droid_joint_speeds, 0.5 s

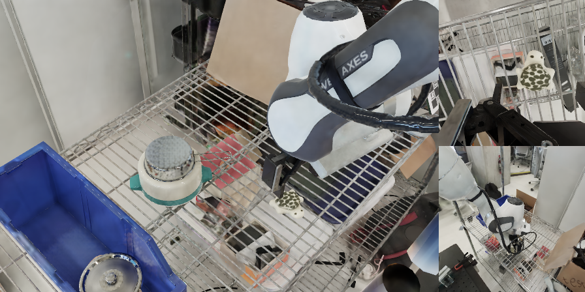R joints 25 36 -21 -119 24 150 -6, 579 33 70, 0 1 -100, 14 99 1, 82. Camera 293 483 718, 50 -46 -73, -68 -74 0

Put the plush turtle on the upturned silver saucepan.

[0.01, 0.00, -0.01, 0.00, 0.01, 0.00, -0.01, 0.08]
